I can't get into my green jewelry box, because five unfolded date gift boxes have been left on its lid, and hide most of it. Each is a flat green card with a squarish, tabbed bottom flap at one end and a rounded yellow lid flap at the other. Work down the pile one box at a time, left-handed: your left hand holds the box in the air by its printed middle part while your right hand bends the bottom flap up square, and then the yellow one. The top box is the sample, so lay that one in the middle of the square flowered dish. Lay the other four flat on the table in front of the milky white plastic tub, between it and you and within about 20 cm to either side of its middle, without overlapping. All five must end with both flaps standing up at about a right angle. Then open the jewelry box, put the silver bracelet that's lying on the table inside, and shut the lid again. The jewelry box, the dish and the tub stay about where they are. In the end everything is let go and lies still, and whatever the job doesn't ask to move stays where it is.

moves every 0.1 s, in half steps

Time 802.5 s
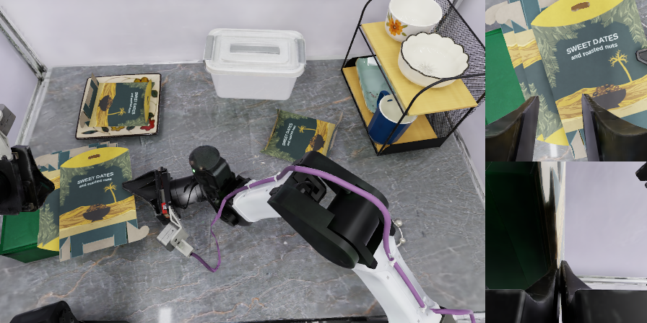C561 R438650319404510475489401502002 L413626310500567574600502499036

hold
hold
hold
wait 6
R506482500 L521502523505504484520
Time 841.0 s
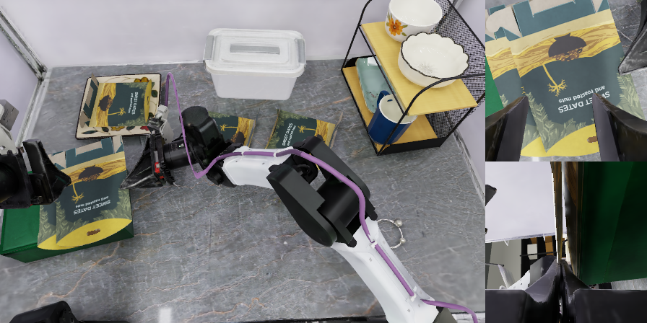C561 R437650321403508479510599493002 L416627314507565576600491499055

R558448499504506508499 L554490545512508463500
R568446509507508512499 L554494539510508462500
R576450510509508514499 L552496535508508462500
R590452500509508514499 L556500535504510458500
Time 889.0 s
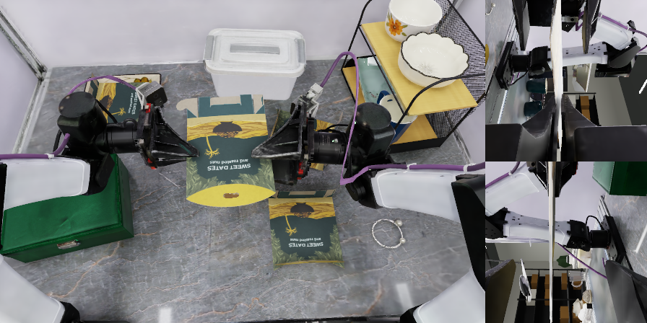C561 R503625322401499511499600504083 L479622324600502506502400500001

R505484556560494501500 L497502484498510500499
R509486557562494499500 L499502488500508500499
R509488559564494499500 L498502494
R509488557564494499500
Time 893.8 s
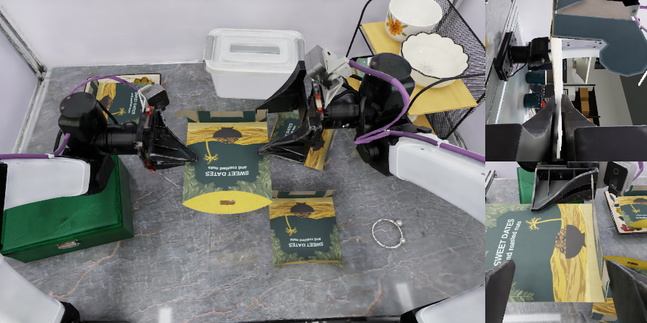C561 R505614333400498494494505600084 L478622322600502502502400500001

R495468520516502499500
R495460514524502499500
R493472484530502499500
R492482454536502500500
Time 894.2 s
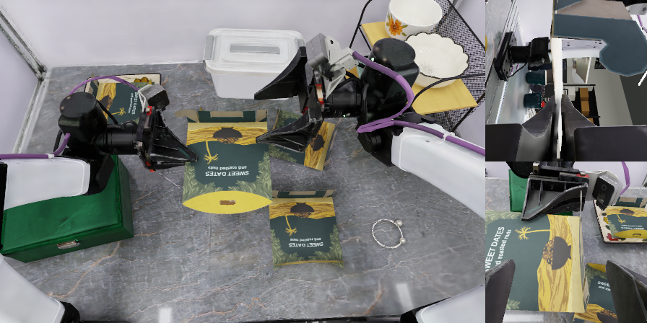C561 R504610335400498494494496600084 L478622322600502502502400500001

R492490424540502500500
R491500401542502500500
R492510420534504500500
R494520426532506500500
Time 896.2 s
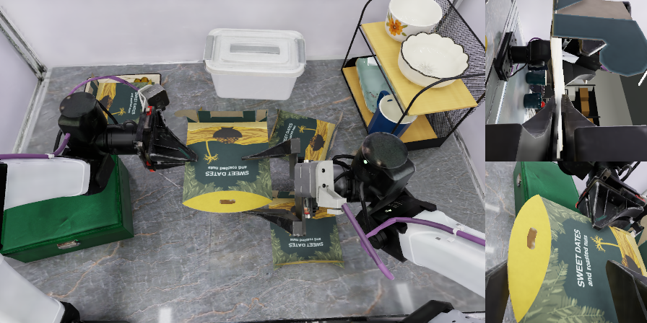C561 R499619308400500494495456590084 L478622322600502502502400500001

R501482516440500497500
R501496520438500495500
R503504518442500495500
R501508514450500496500
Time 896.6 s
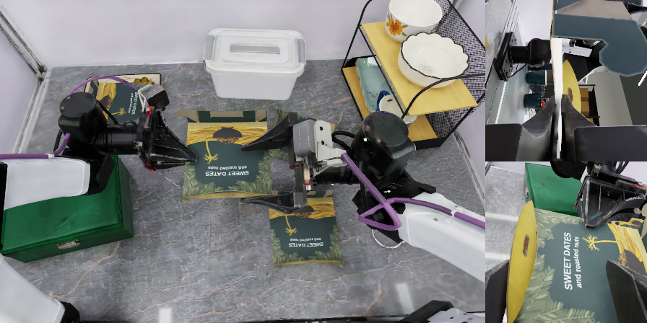C561 R499616312400498494495481598084 L478622322600502502502400500001

R503508512458500496500
R501506512464500496500
R501506514468500496500
R501506516470500497500
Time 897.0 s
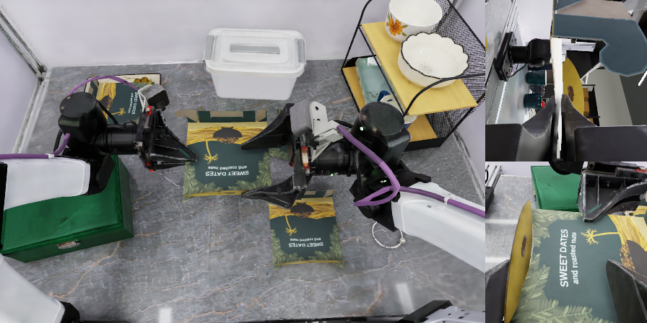C561 R498617314400499494494496600084 L478622322600502502502400500001

R502506510478500497500
R504504504484502499500
R502502500490502500500
R502502498494502500500
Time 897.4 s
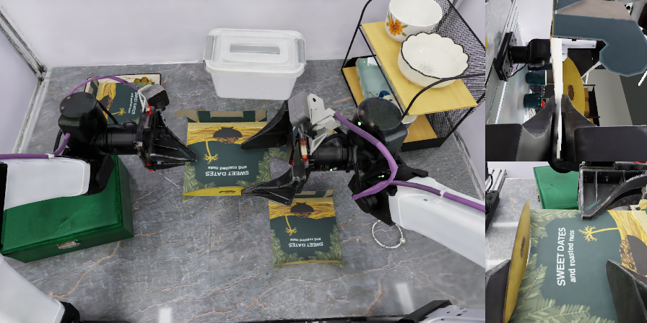C561 R498618315400499494494504600084 L478622322600502502502400500001

hold
hold
hold
hold
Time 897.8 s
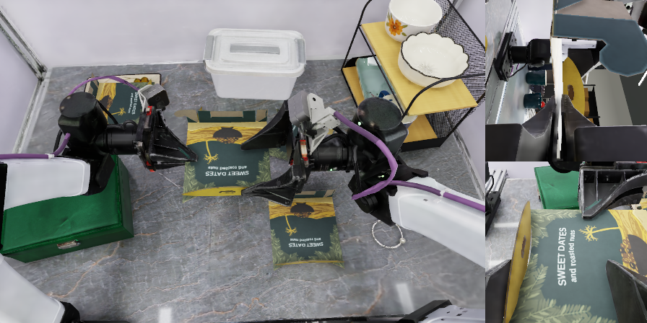C561 R498618315400499495494505600084 L478622322600502502502400500001

hold
hold
hold
hold
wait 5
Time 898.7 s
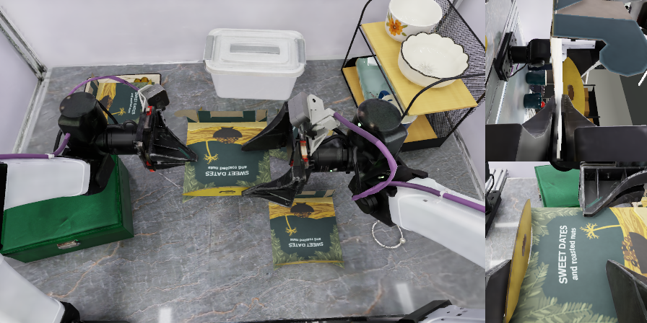C561 R499618315400499495495505600084 L478622322600502502502400500001

hold
hold
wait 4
R504486496
R506474490
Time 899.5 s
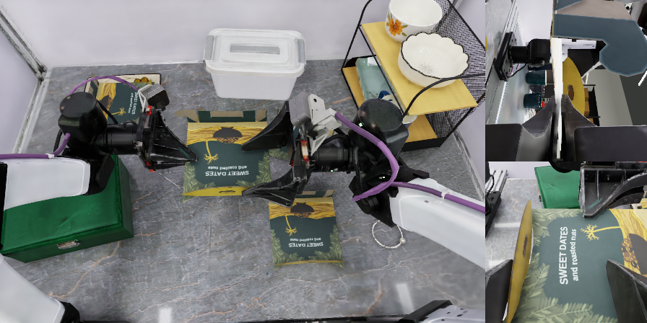C561 R499617314400498495495504600084 L478622322600502502502400500001

R513456489
R517446489
R526452503492508496500
R533454514488514493500 L500502500
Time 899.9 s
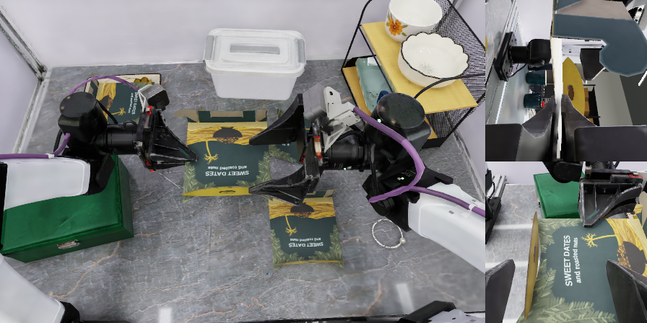C561 R502610313400498498498503600084 L478622322600502502502400500001

R545474528485524489500 L500506498500500504499
R554492539481534485500 L500512498500500508499
R562512545479542481500 L498520496499500514499
R568524545479546479500 L498522492499500518499
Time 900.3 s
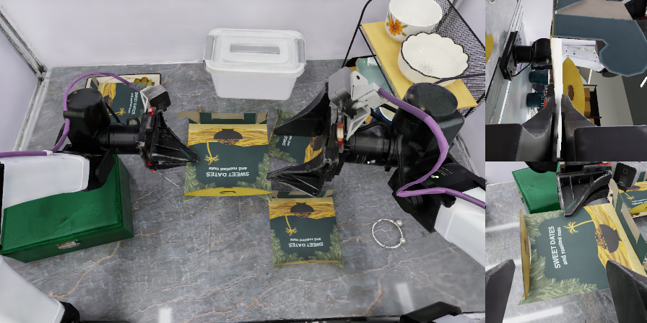C561 R511608318401504515515510598084 L479625323600505501505400500001

R574530538481548477500 L497526486501500524499
R579532532481548475500 L497538484501500530499
R583538522479546473500 L495556480498498538499
R585544516477546471500 L493570472496500546499
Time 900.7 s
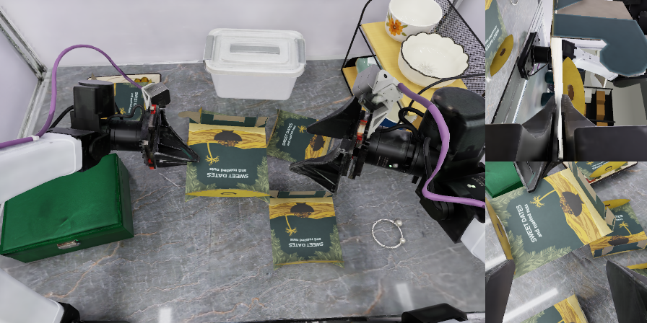C561 R524612322409515538541515590084 L479628324598517503517402498001

R588550504475542471500 L492582464493502552499
R590550496475542469500 L492586464493502556499
R564536493483528477500 L490570467494502544499
R563536485481526475500 L488568461492502538499
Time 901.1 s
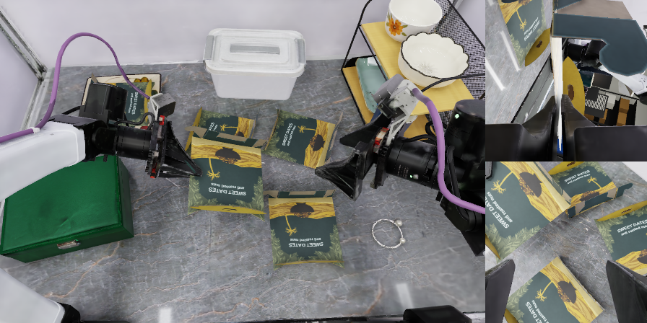C561 R536618322421530554560518578084 L479637321593538502538407498001

R565538481481526475500 L484564459494502534499
R559534483483522477500 L486552463495502526499
R563538483481522477500 L486556455493502518499
R565546485479522475500 L485562447491502512499
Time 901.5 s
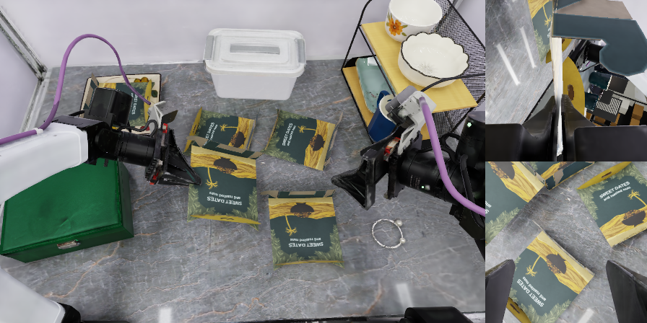C561 R546624319433542561572517567084 L478643319588547502547412498001

R559544487479520479500 L487560447492502510499
R561548489479520477500 L490566459498502506499
R563552489477520477500 L493572476
R561550491479518477500 L495574478
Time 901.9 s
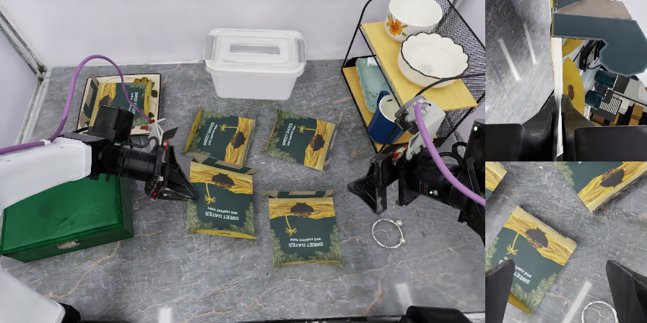C561 R555630318446553565582515556084 L477651315587549501549413500001

R565558485475518477500 L497560482
R567566479471518477500 L497536484
R561564477471514479500 L497518486
R562568469467514478500 L497514482
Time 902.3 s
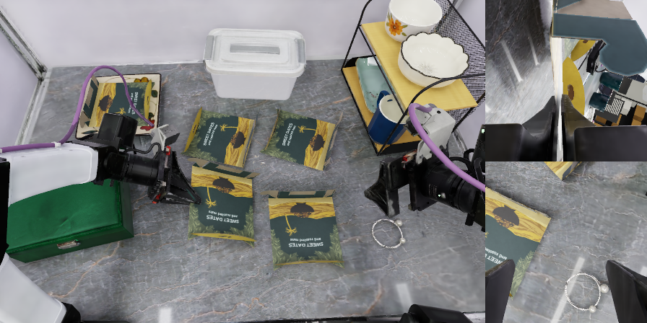C561 R566636316459564565589512544084 L477655316587549502549413499001

R562572461465514478500 L495514478
R556566459467512480500 L495516478
R556566451463512482500 L497514480
R553562446463510482500 L499508486
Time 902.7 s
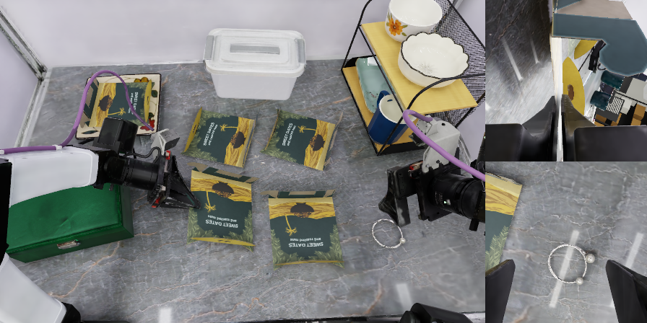C561 R575644312472575559594508534084 L476657313587550501550413500001

R551558446463510484500 L498502494
R532546456471504489500
R526538459474502491500
R520532461476500493500
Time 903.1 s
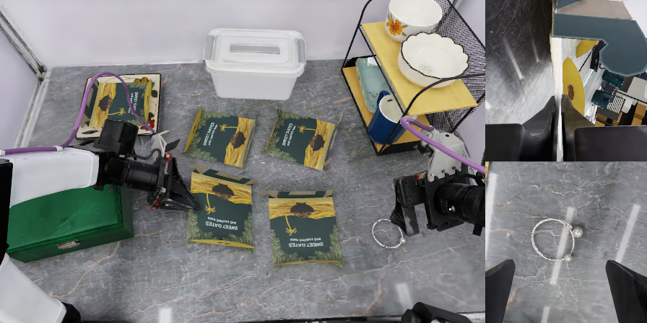C561 R581649307480583553596505527084 L476657313587550500550413499001

R520532461476502493500
R516530463476500495500
R512528467478500497500
R510526468478498499500
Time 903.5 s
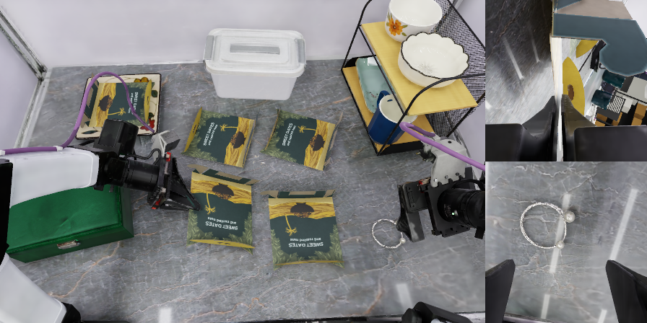C561 R584651304485586548597503524084 L476657313587550500550413499001

R507524470480498499500
R507524470480498499500
R505522470482498499500
R503520474484498499500
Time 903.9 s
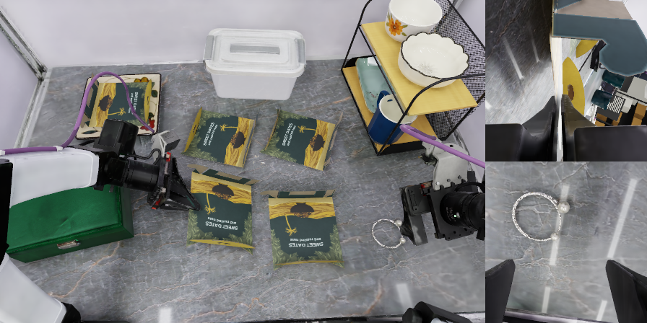C561 R586652302488588545597502522084 L476657313587550500550413499001

R499518478484496501500
R495516482486496501500
R495514484488496503500
R495512484488496503500
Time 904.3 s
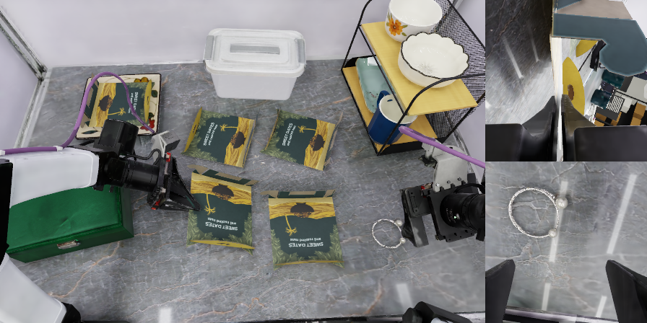C561 R587653301489589544598502522084 L476658313586550500550414500001

R493512486490494504500
R493510486490496504500
R494506492494496502500
R496502496
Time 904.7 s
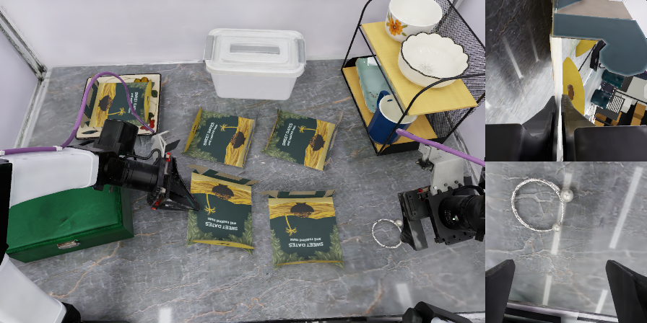C561 R586655299487591539597504523084 L476657313586550500550414499001

hold
hold
hold
hold
R498498504
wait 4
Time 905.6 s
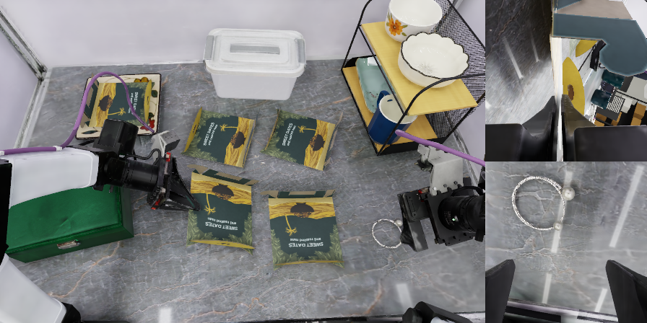C561 R586655299487591539597504524084 L476657313586550500550414499001

R500502504500504500460 L500508500500500508540
R500504506498506500460 L500516500499500518540
R499520512490514500460 L498524502499500526540
R501532520482524497486 L500528504501500530528
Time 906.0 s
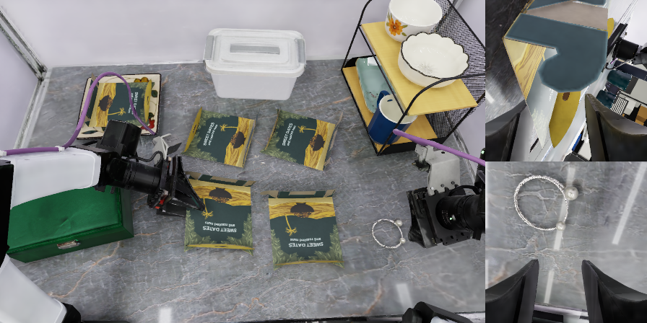C561 R586656299486592537597506523041 L476659312584555499555416501042

R503546530476534495491 L498526508502500532524
R506548538474542491500 L496528510504500532513
R512542543481542487500 L490526510503498530500
R516536547487540487500 L483522511503498526500
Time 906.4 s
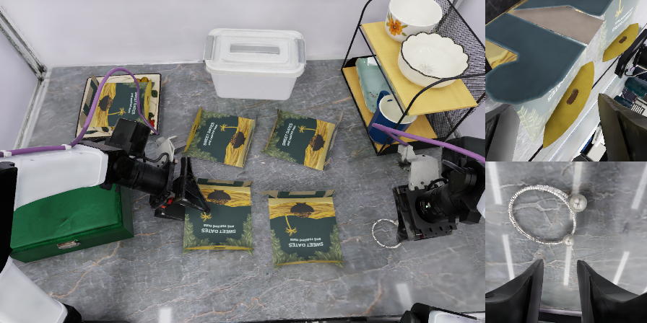C561 R584665300489598519599509510032 L476663311575566499566425500066

R516530541497530488500 L473512511503498520500
R514528533502522490500 L467504510503500512500
R513524529506514490500 L469476511504500508500
R511524523508510492500 L471452513504500504500
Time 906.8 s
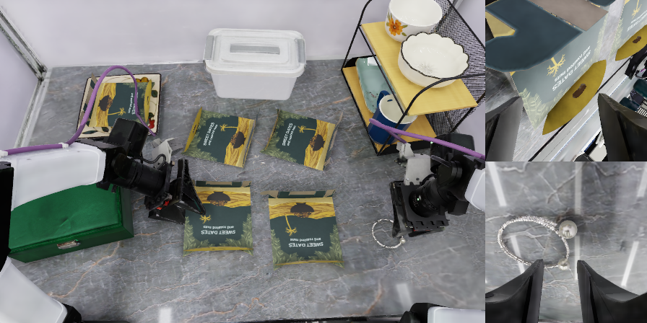C561 R584671304494599516600507500032 L473664311570571498571430501066

R507528512504508494500 L475424515506500504500
R506528504502506494500 L479410511508500502500
R506522500502506494500 L482424503
R506514502502506494500 L464436494510498508500
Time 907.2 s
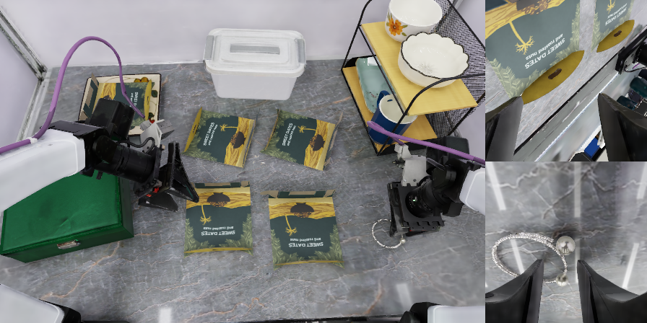C561 R585674305495598517600506499032 L471651313570571502571430496066

R506508502502504496500 L446444489513494515500
R506506502502504496500 L450460492513494513500
R504506498 L438466491521494517500
R504506498 L429478487527494521500
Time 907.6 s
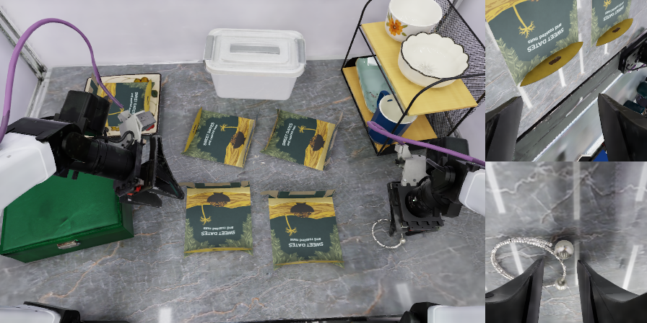C561 R585675305495598518600505498032 L464642311567573512574434491066

R504504496 L433492487521494521500
L423498476523492523500
L419506468523490527500
L431516471515492525500
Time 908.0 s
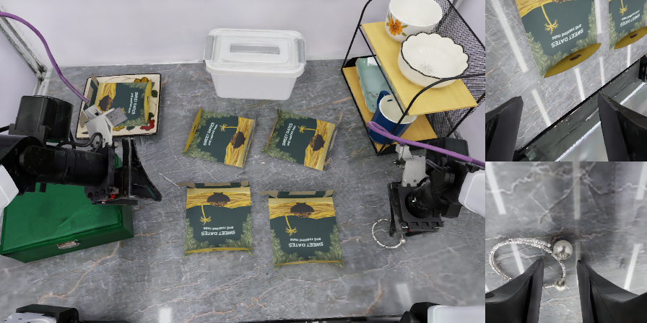C561 R585675305496598519600505497032 L455638309560575526579441486066

L427514468519490529500
L423516468521488531500
L414528460518480537500
L412528458518476541500
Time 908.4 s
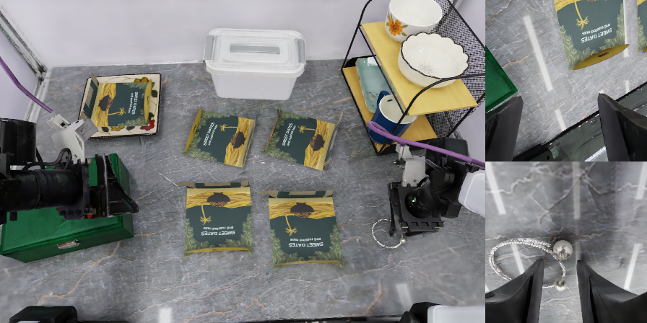C561 R585675305496598519600504497032 L445637304549577541587454484066

L416532460516472543500
L416538464512468545500
L414542464510464543500
L411542468508460542500
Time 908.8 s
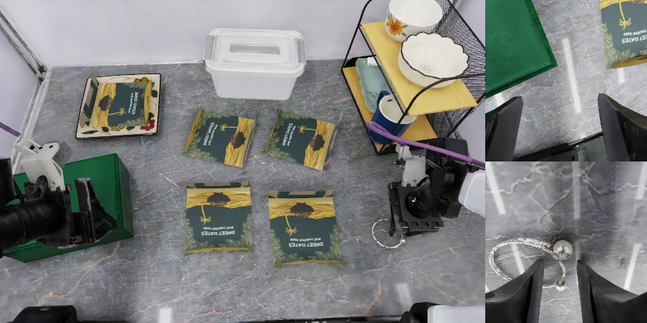C561 R585675305496598519600504497032 L435639297526577558596475491066

L409542470508456538500
L409540470508454538500
L411538472510452535500
L413538472510452533500
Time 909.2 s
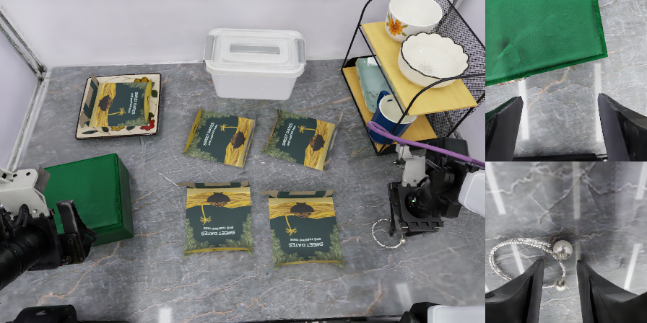C561 R585675305496598519600504497032 L425642292504573569599490505066

L425544480509456526500
L437550485507462522500
L454556496505472516500
L468552504505480512500
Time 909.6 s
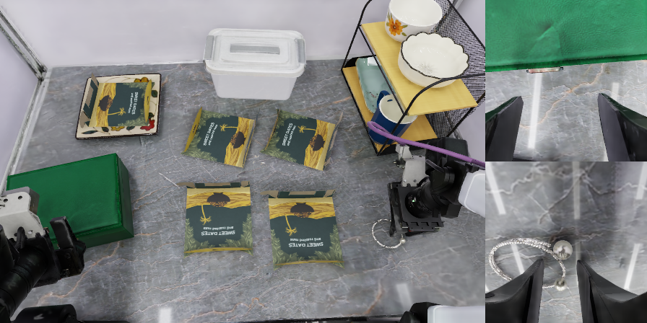C561 R585675305496598519600504497032 L417650288485568572598500520066

L477542513508486508500
L483524517508490504500
L485516519510490504500
L487512521508492502500
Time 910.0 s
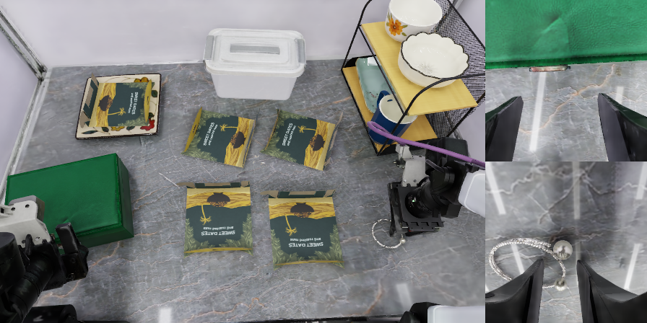C561 R585675305496598519600504497032 L416655288483566573598502522066

L489518519508492502500
L489518519508492502500
L489518517508494502500
L489516517508492502500
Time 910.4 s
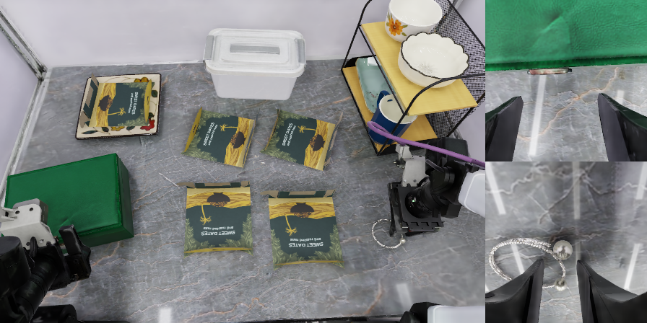C561 R585675305496598519600504497032 L416658289482565574597501522066

L489512517508494502500
L489506517506494502500
L489502515506494502500
L489500515504494502500
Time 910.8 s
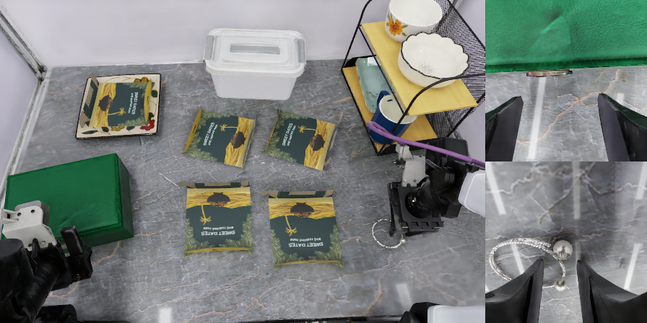C561 R585675305496598519600504497032 L416659289482564575597501522066

L489500513504494502500
L489500513502494502500
L491502512502494502500
L494500510
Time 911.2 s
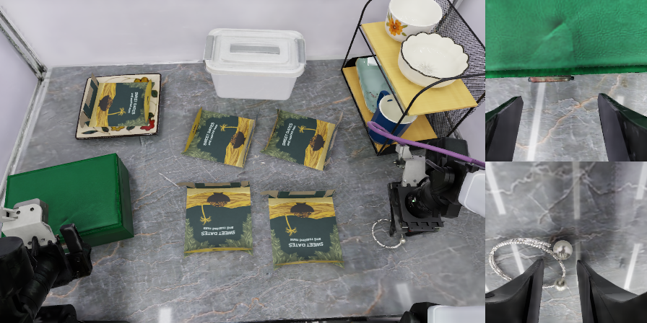C561 R585675305496598519600504497032 L415659291480563575597502524066

L496500506
hold
hold
hold
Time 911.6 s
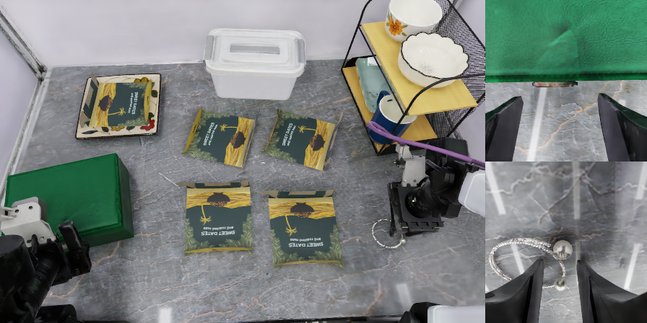C561 R585675305496598519600504497032 L415659291478562576597502526066

hold
L502502498
hold
hold
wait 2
